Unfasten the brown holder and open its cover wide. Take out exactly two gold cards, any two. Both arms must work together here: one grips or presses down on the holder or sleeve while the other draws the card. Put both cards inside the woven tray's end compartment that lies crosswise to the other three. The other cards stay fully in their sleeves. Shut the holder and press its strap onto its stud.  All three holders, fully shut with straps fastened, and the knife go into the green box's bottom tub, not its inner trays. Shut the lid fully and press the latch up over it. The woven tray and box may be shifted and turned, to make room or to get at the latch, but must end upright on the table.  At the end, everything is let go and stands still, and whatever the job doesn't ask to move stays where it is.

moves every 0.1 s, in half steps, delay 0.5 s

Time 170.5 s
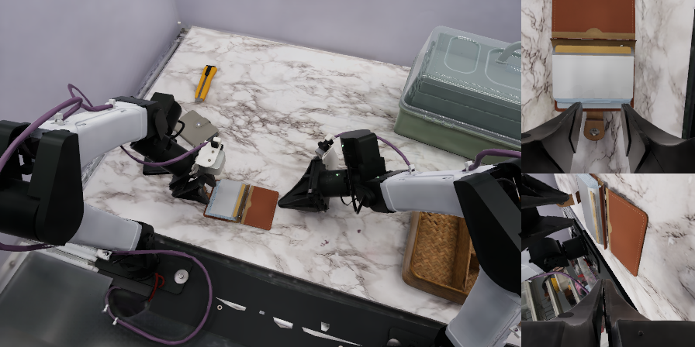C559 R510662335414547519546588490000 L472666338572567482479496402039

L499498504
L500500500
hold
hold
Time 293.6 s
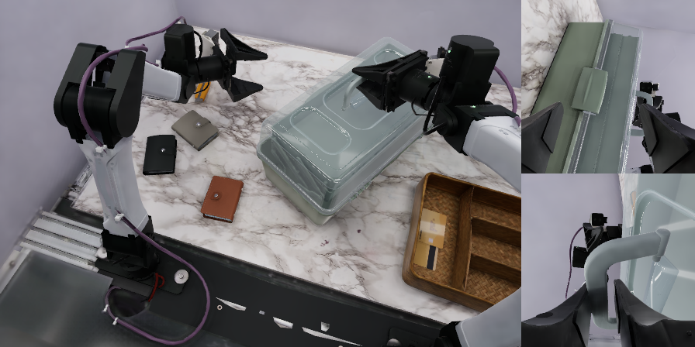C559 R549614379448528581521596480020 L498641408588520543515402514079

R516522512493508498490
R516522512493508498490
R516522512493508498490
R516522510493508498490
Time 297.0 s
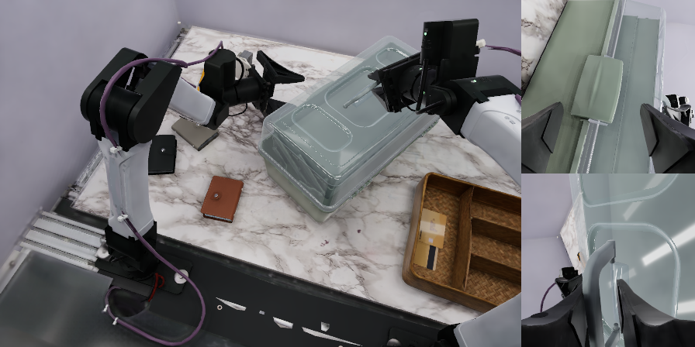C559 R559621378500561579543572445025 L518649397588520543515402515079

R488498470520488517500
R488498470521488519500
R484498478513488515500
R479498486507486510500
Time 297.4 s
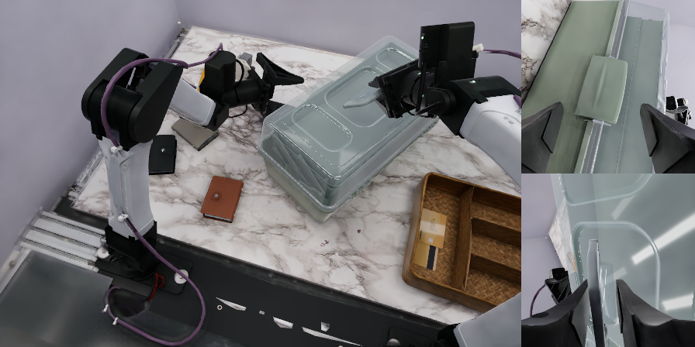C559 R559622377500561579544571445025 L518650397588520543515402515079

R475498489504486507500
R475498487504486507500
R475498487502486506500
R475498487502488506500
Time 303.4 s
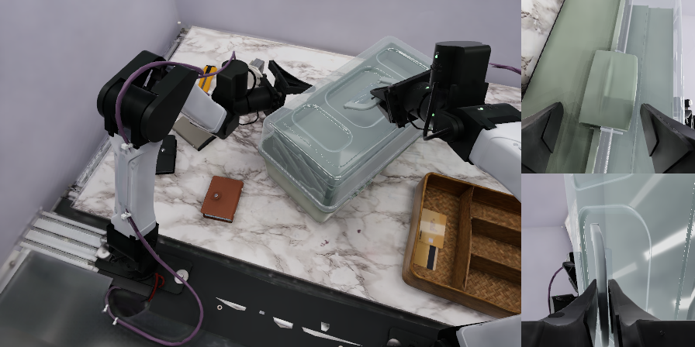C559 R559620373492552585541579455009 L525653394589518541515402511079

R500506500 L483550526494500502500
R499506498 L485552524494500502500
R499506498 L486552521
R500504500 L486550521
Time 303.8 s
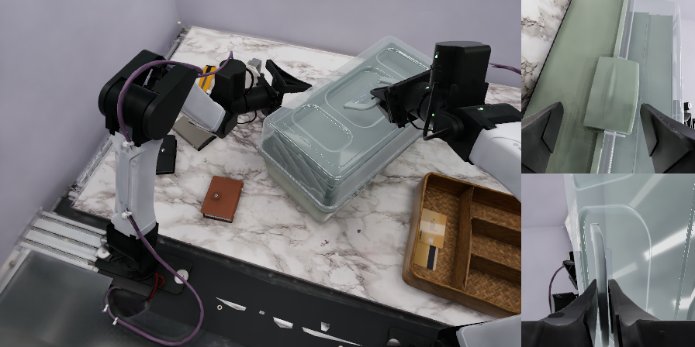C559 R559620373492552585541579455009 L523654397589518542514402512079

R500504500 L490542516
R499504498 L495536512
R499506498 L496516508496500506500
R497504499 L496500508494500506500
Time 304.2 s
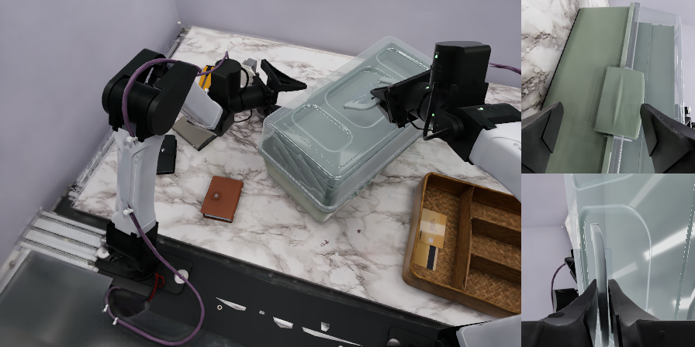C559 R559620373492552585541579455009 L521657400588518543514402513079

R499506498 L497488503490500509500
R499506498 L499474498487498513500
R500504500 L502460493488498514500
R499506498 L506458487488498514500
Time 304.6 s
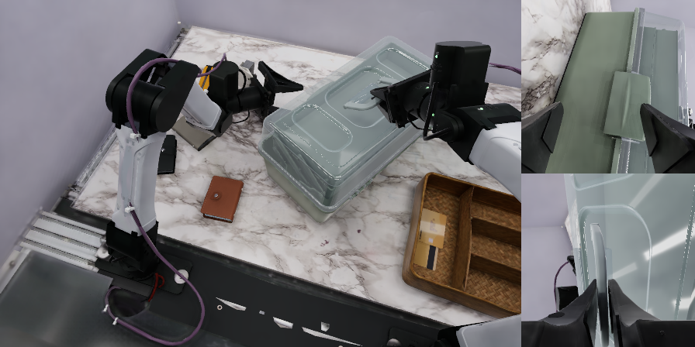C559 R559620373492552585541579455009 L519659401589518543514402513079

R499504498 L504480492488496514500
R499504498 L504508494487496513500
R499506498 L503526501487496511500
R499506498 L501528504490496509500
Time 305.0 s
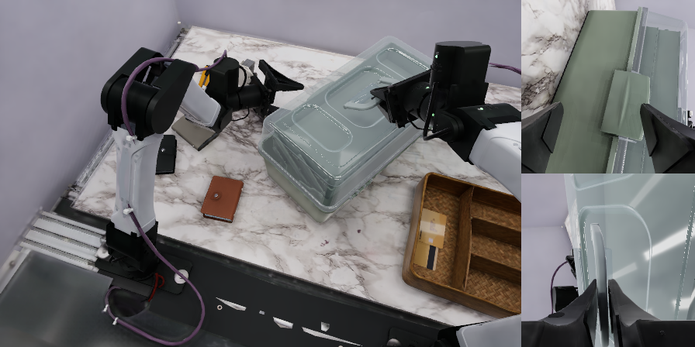C559 R559620373492552585541579455009 L519655401588523542517403516079

R499506498 L501522508494494506500
R499506498 L502518508496494506500
R499504498 L502516508496496506500
R499504498 L502512506
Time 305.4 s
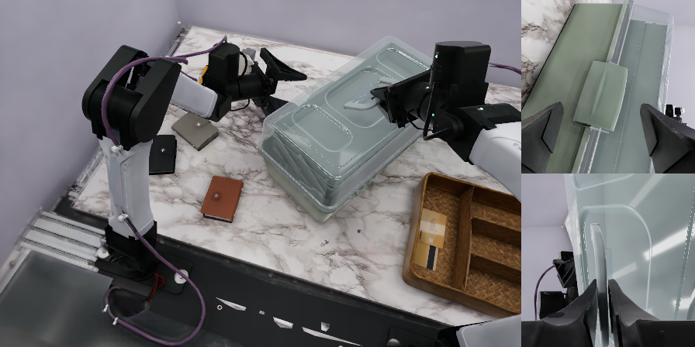C559 R559620373492552585541579455009 L520650399588526541520404518079

R499506498 L501510504
R499506498 L500512500
R499504498 L499512498
R499506498 L499510498
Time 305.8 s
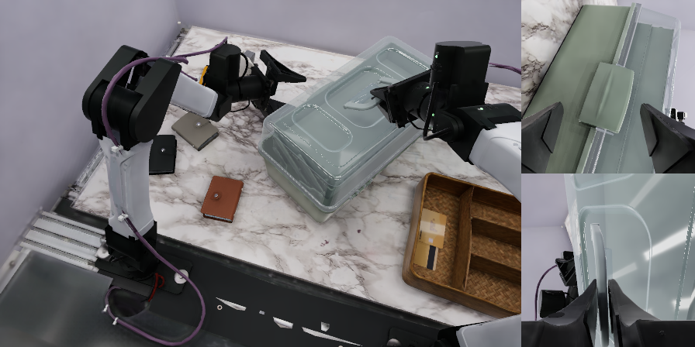C559 R559620373492552585541579455009 L519651400586529542522405520079

R499506498 L499510498
R499504498 L499510498
R499506498 L499510498
R499506498 L499506498
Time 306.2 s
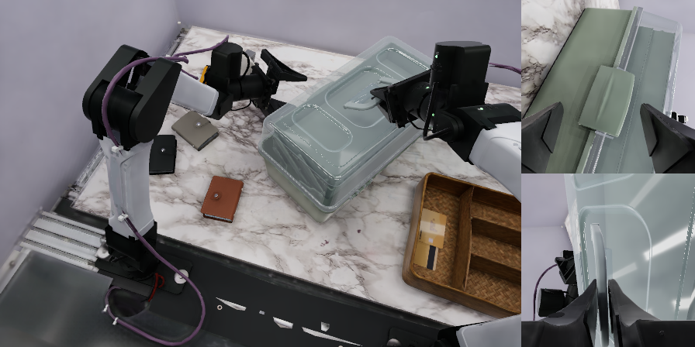C559 R559620373492552585541579455009 L520651400586530542523405521079

R499506498
R499506498
R499506498
R499504498 L504496492499500503480
R499506498 L509494489496500506480
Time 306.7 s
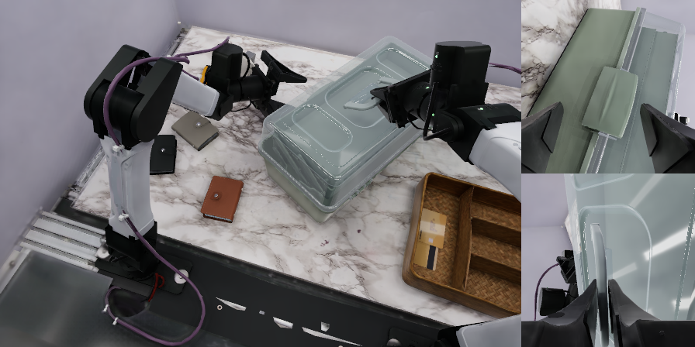C559 R559620373492552585541579455009 L520653400586531542524405522079

R499506498 L513492483492500509485
R499504498 L515486482492498509500
R499506498 L510486491494498508500
R499506498 L503484501498496507500
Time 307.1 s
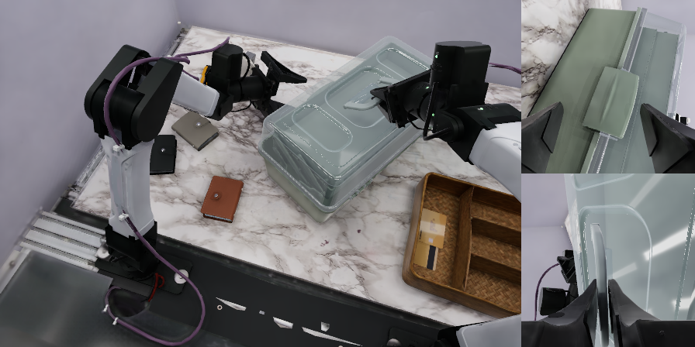C559 R559620373492552585541579455009 L520653400586531542524405522077

R499506498 L498486507502496506500
R499504498 L497490509504496505500
R499506498 L496496508502496506500
R499506498 L498502507500496506500
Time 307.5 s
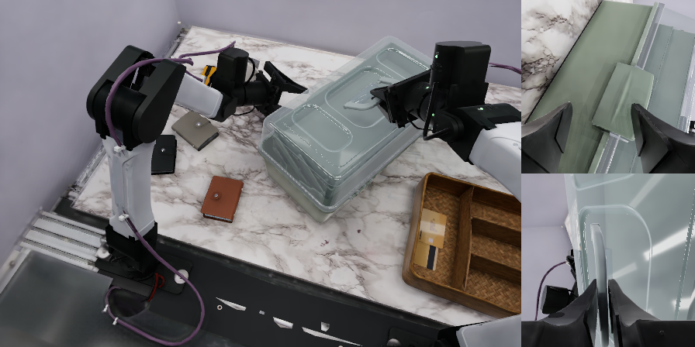C559 R559620373492552585541579455009 L522657396584538538529409528060

R500506500 L498506507
R500506500 L499510509
R499504498 L499512509
R499506498 L499516509
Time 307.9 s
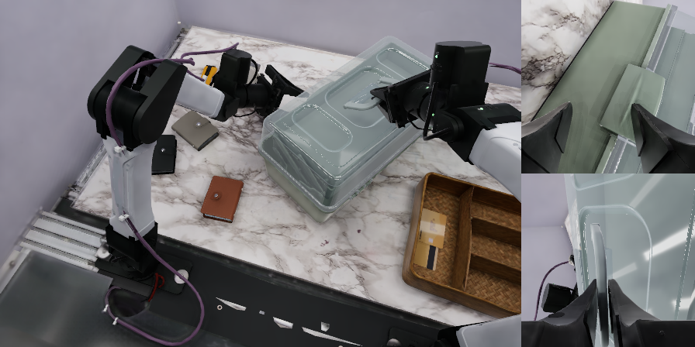C559 R559620373492552585541579455009 L521659396583542538532410530060

R499506498 L499512511
R499506498 L499508511
R497506499 L499506511506498498500
R499506498 L499506511508498498500
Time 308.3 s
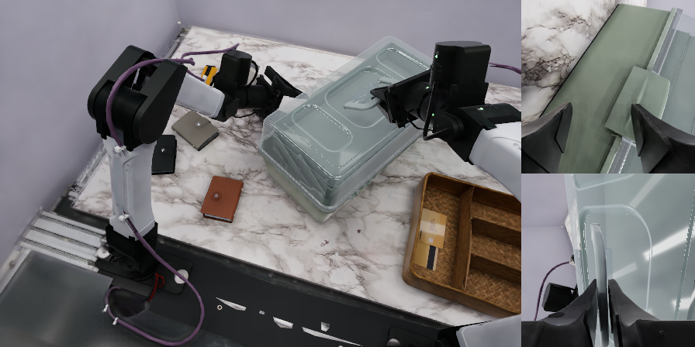C559 R559620373492552585541579455009 L521661396582544538533411531060

R499506498 L497502511506498498500
R500506500 L497500509506498498500
R499506498 L496498508
R499504498 L498496507
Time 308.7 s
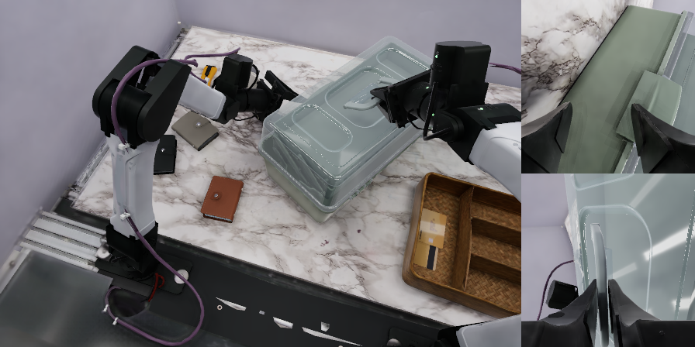C559 R559620373492552585541579455009 L521664396581545537534412532060

R499506498 L498498507
R499506498 L497498505
R499506498 L497498505
R499506498
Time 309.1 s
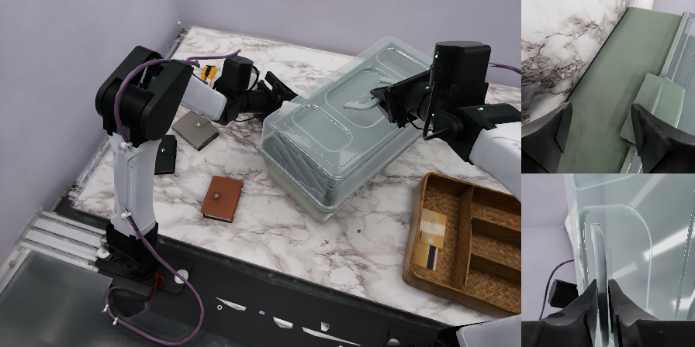C559 R559620373492552585541579455009 L521665397581544538534411531060

R499506498
R499506498
R499506498 L497504499
R500506500 L497504499
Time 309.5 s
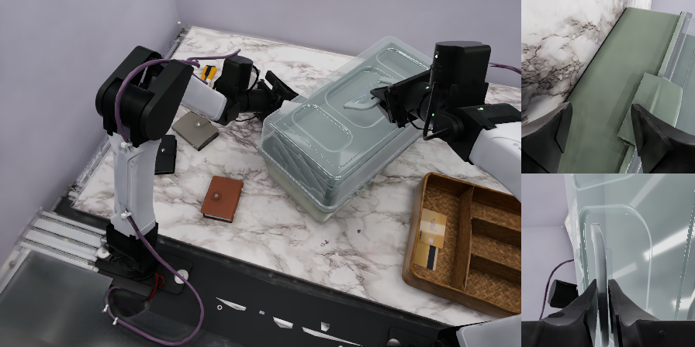C559 R559620373492552585541579455009 L521664397582543538533411530060

R500506500 L497504499
R499506498 L497504499
R499506498 L497504499
R499506498 L497504499
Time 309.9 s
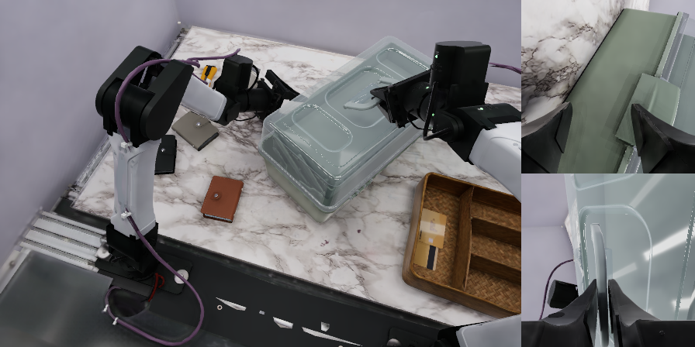C559 R559620373492552585541579455009 L521664397582543539533410529060

R499506498 L497504499
R499506498 L497504499
R499506498
R499506498
R499506498 L491500511501500497500
R499506498 L483500520503500495500
R499506498 L478498530504502494500
R499506498 L479492532506504492500
R499506498 L483482533509506489500
R500506500 L490470535512508486500
R499506498 L500444527515508487500
R499506498 L510422518513510489500
R499506498 L523416501511510490500
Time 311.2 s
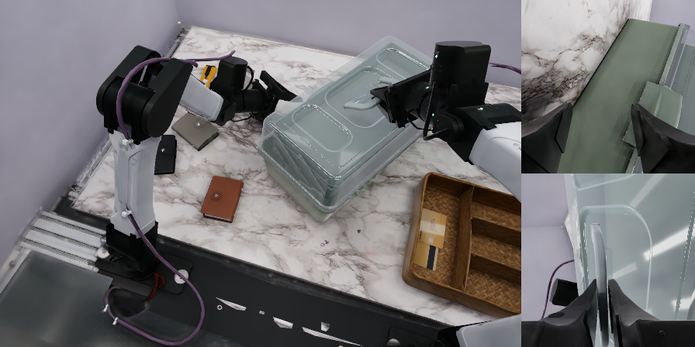C559 R559620373492552585541579455009 L516668401580544541533411532060

R499506498 L530412490510510493500
R499506498 L538418475510508493500
R499506498 L544422467510506493500
R499506498 L548436461508506493500
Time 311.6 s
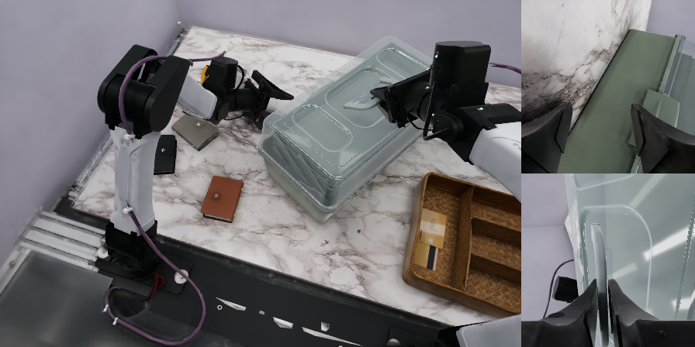C559 R559620373492552585541579455009 L513668404581542542530410531060

R499506498 L543452459504502494500
R499506498 L529458474503500495500
R499506498 L517462488503498495500
R499506498 L511464501504498494500
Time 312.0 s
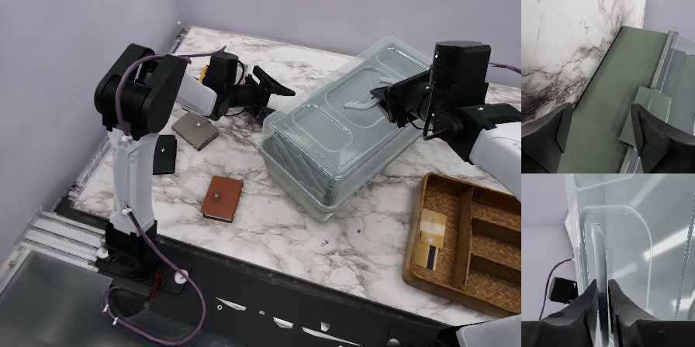C559 R559620373492552585541579455009 L516663403582540541530409528060

R499506498 L507468502503498497500
R499506498 L507476502
R500506500 L506482500502498499500
R499506498 L506486500
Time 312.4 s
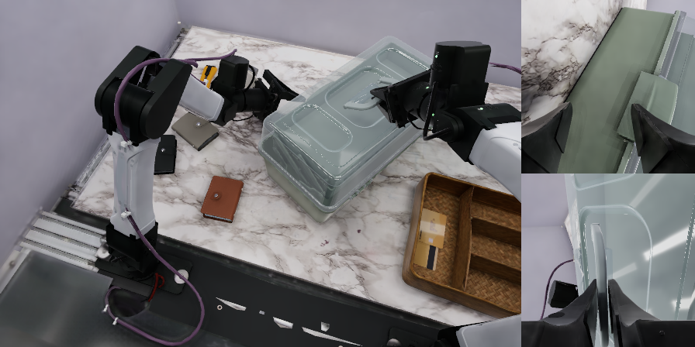C559 R559620373492552585541579455009 L520664398583541538532409528060

R499506498 L506488500500498500500
R499506498 L506494498498500501500
R500506500 L505500496497500503500
R500506500 L505502496
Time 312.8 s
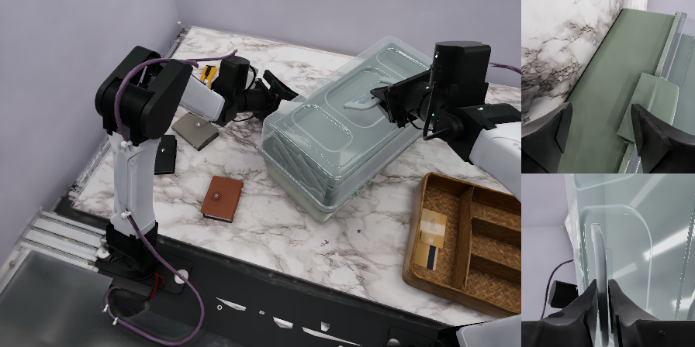C559 R559620373492552585541579455009 L520664398582541539532410529060

R499506498 L505500496
R499506498 L507498496
R499506498 L507498496
R499506498 L508498498
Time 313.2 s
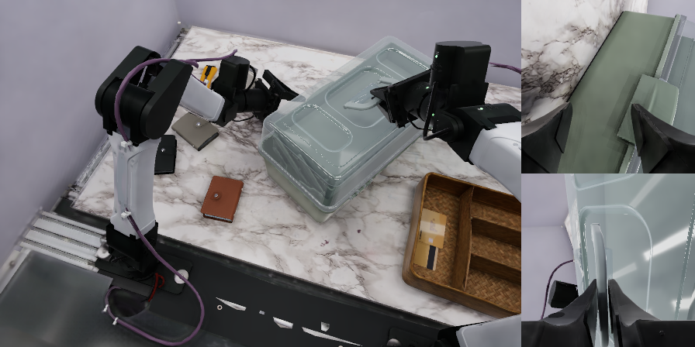C559 R559620373492552585541579455009 L520664398582542540532410529060

R499506498 L507498496
R499506498 L508496498
R499506498 L508494498
R499506498 L506492500
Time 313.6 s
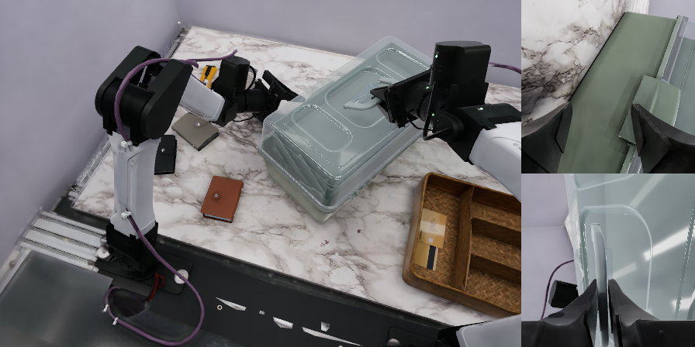C559 R559620373492552585541579455009 L520665398581542540532410529060

R499506498 L503490503
R499506498 L502488506
R500506500 L502488508
R500506500 L502488506
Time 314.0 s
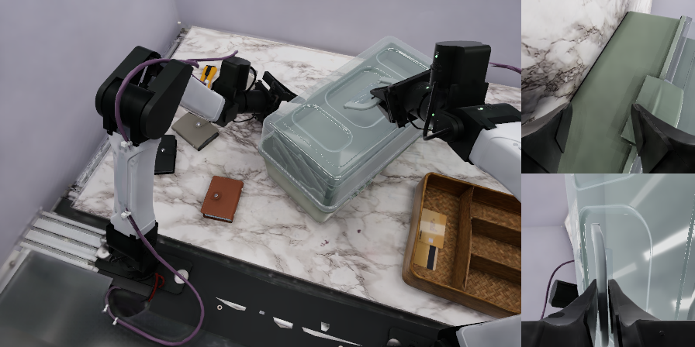C559 R559620373492552585541579455009 L520666397581544539534411531060

R499506498 L502490506
R499506498 L501494502
R499506498 L501496502
R499506498
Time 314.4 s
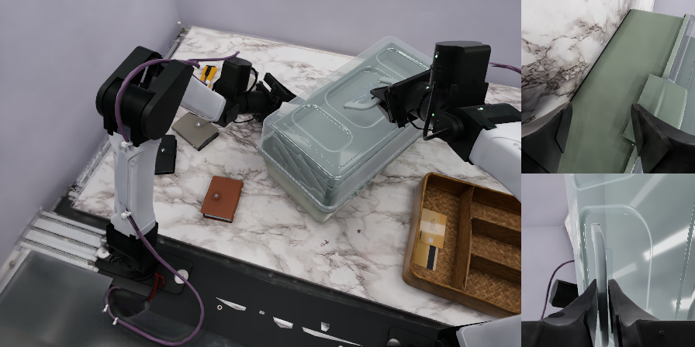C559 R559620373492552585541579455009 L521666397581544538534411531060

R499506498
R499506498
R499506498
R499506498
R499506498
R500506500 L499474503508500491520
R499506498 L499452504515502482520
R499506498 L503434503521502474515
R499506498 L507424496524504469500
R499506498 L510426486521504468500
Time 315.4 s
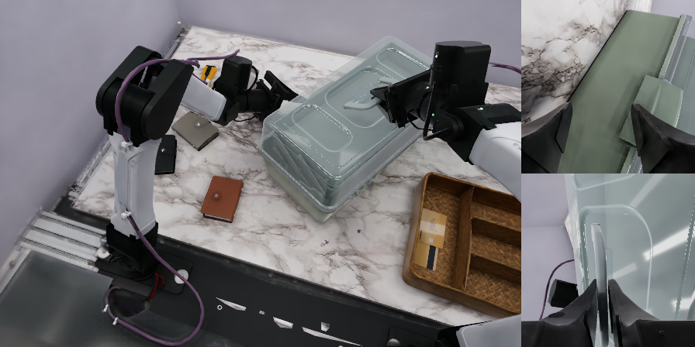C559 R559620373492552585541579455009 L521665398581544539533411530060

R500506500 L514430479520506470500
R500506500 L510444478513504477500
R499506498 L506458479510504484500
R499506498 L503472478503506489500
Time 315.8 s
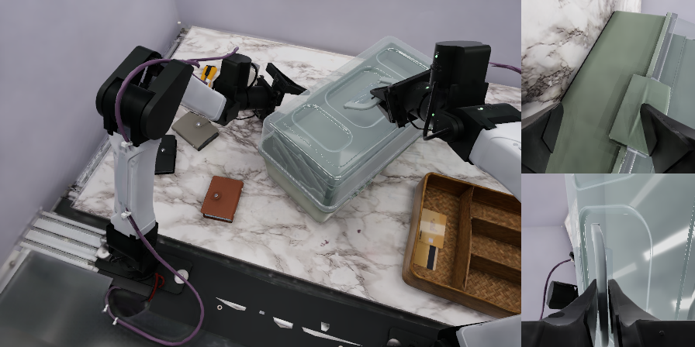C559 R559620373492552585541579455009 L522661399583537541529407524079

R499506498 L500480479500506494500
R500506500 L498486480500504494500
R499506498 L498486480498504494500
R499506498 L498488482499504496500
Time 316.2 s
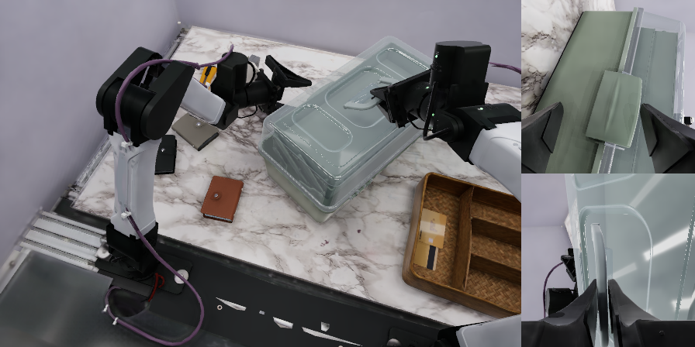C559 R559620373492552585541579455009 L523654400586524545519403516079

R499506498 L500492487
R499506498 L502496493
R500506500 L501502496
R499506498 L501506497
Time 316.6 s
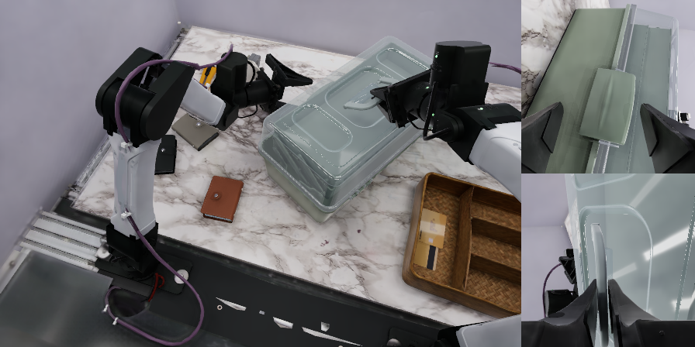C559 R559620373492552585541579455009 L523652399587521544517402515079

R499506498 L500506500
R499506498 L498506501
R500506500 L499504503
R499506498 L499504503
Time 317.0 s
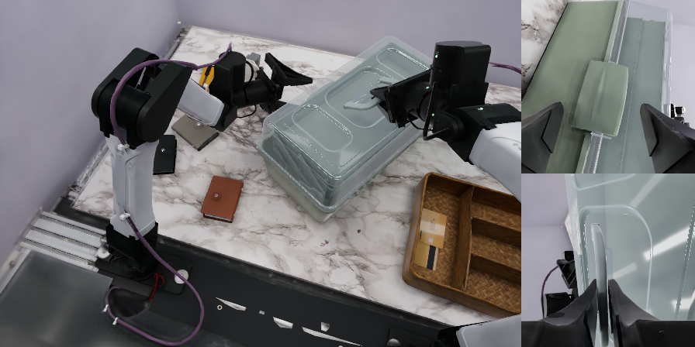C559 R559620373492552585541579455009 L524650397588520543515402514079

R499506498 L499504503
R499506498 L499504503
R500506500 L499504503
R500506500 L499504503
R499506498 L499504503
R499506498 L499504503
R499506498 L498504501
R500506500 L499504503
R499506498
R499506498
R499506498
R499506498
R500506500 L505504496
R499506498 L511506490
R500506500 L515510487
R499506498 L518512484
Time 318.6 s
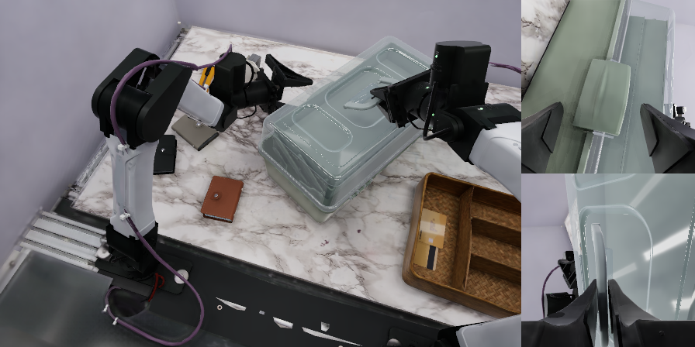C559 R559620373492552585541579455009 L524651397588521543516402515079

R499506498 L513518487
R499506498 L506522494
R500506500 L503524501
R502506499 L501528502
R500506500 L501536502
R499506498 L500540500
R497506499 L500534500
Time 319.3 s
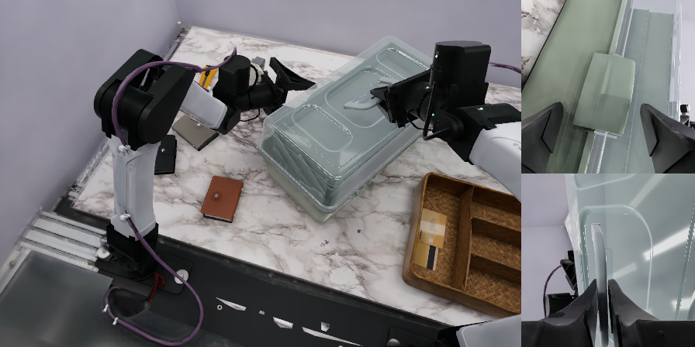C559 R559620373492552585541579455009 L526652395589521541516402515079

R499506498 L500526500
R499506498 L500520500
R500506500 L500520500
R499506498 L500520500
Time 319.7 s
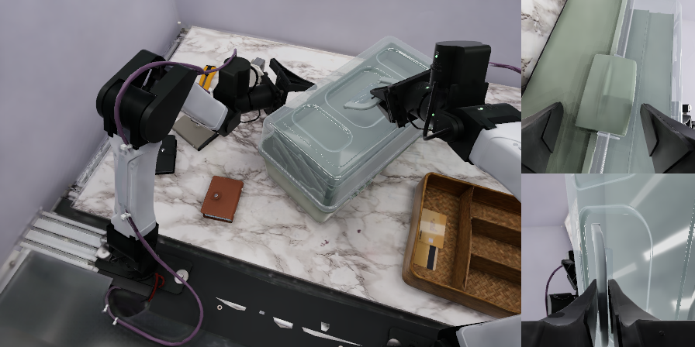C559 R559620373492552585541579455009 L526653395589520542516402514079

R500506500 L500520500
R500506500 L500520500
R499506498 L501516497
R499506498 L501516497
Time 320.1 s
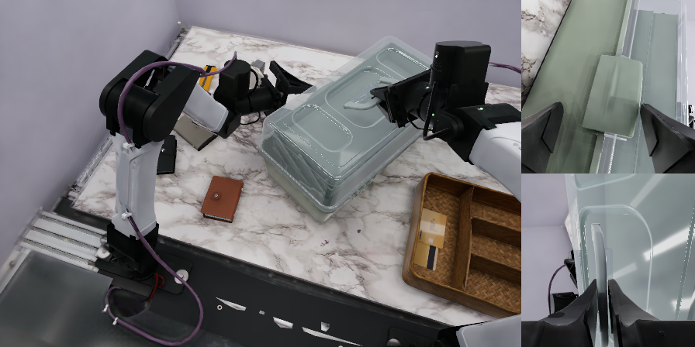C559 R559620373492552585541579455009 L526654395589520542516402514079

R499506498 L501516496
R502506499 L501516497
R500506500 L501516496494502502500
R499506498 L501516496
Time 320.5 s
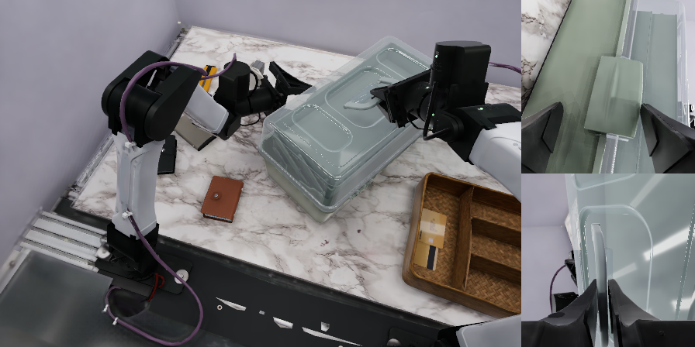C559 R559620373492552585541579455009 L526654395589518543514402512079

R497506499 L499514496
R499506498 L499514496495502504500
R502506499 L499514498495500504500
R499506498 L499514498495500504500
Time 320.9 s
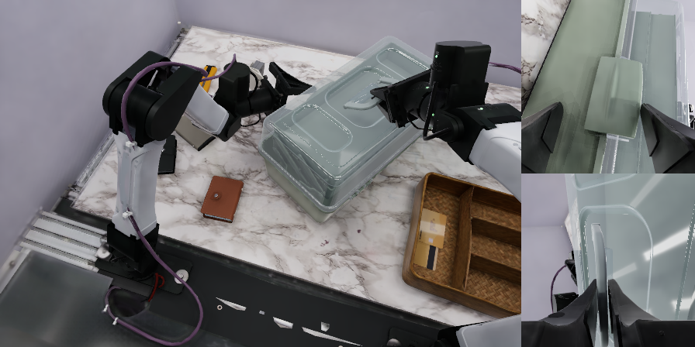C559 R559620373492552585541579455009 L526654395588518543514402512079

R499506498 L497520499495500504500
R499506498 L497526499
R499506498 L493526504
R499506498 L489528510495500504500
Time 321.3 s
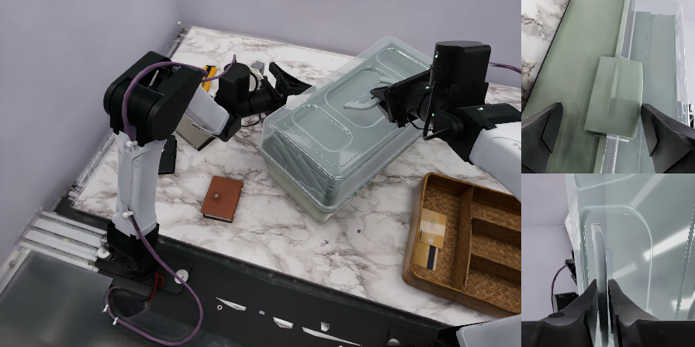C559 R559620373492552585541579455009 L526655395589517543513402512080

R499506498 L485528513496500506500
R499506498 L480530517494500506500
R499506498 L479530519494500506500
R499506498 L476532523494500506500
R500506500 L476534523494500506500
R499506498 L479534519494502506500
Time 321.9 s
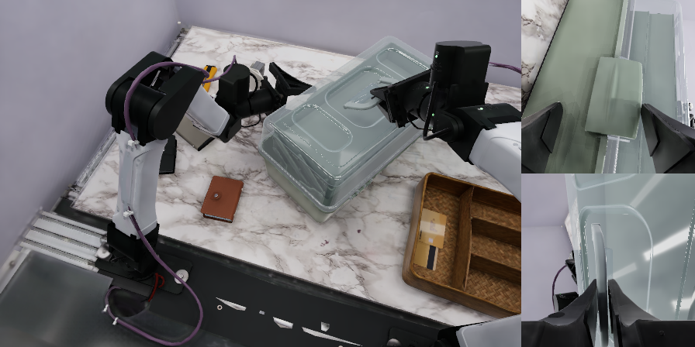C559 R559620373492552585541579455009 L526655395589516543512401511080

R499504498 L485528511494504506500
R499506498 L495516504499508504500
R500506500 L504500499504512501500
R499506498 L508482499510514497500
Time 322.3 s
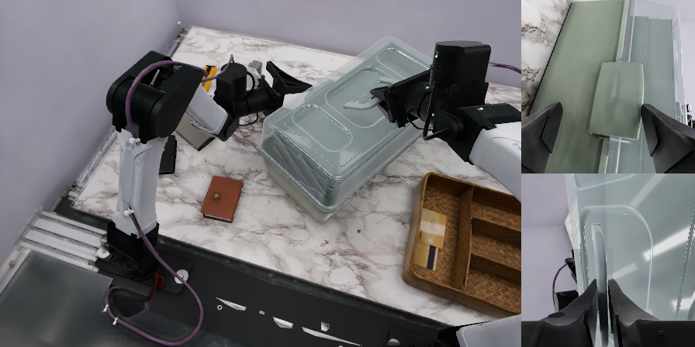C559 R559620373492552585541579455009 L523656399588516544512401512081

R499506498 L512464498515514495500
R499506498 L512462498515514493500
R499506498 L512460498515514493500
R500506500 L512460498515514493500
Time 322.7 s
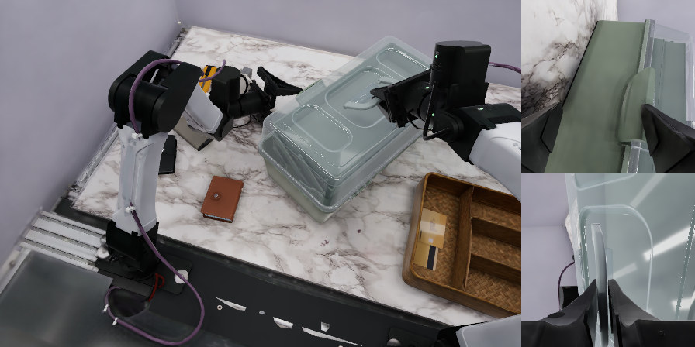C559 R559620373492552585541579455009 L519665402585525547516404522080

R500506500 L512460498515514493500
R499506498 L512460498515514493500
R499506498 L512460498515512493500
R499506498 L510460497514510491500
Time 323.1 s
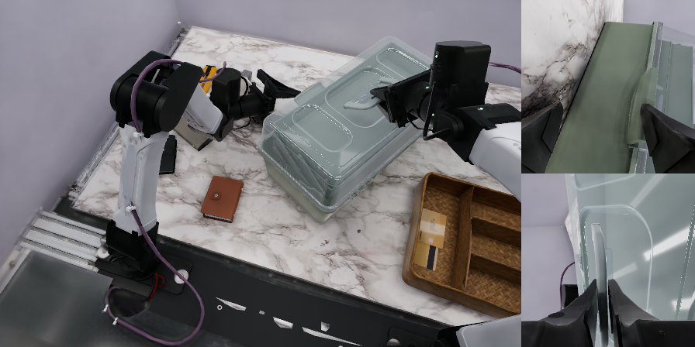C559 R559620373492552585541579455009 L519666402585526547517404521079

R502506499 L510464497512508492500
R499506498 L509470495511508494500
R499506498 L507474496509506495500
R499506498 L507480496507504496500
R499506498 L504488494
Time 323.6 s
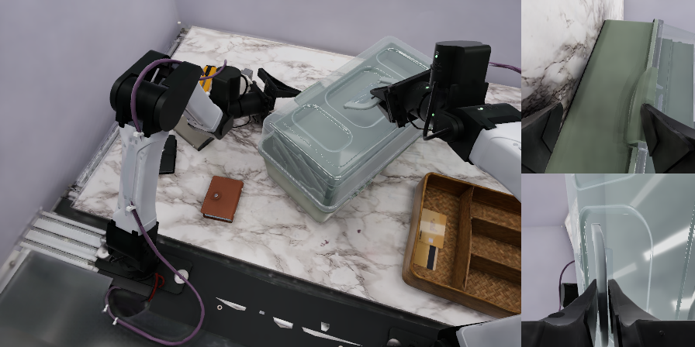C559 R559620373492552585541579455009 L519665402586525544518404520079

R499506498 L503492495
R499506498 L501498497
R499506498
R499506498
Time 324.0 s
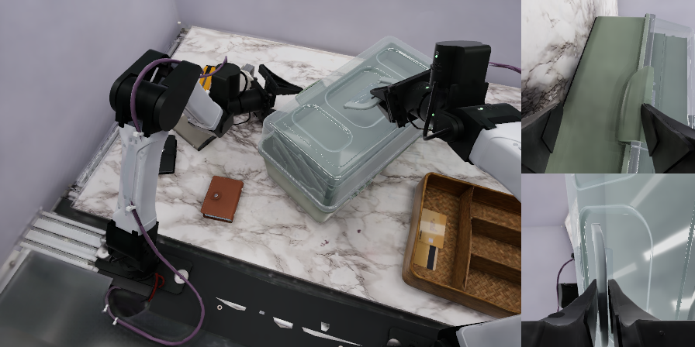C559 R559620373492552585541579455009 L520662402588521543516402515079

R499506498 L498496501498498501480
R499506498 L496490506498498501480
R499506498 L492488509498498501484
R499506498 L491494511
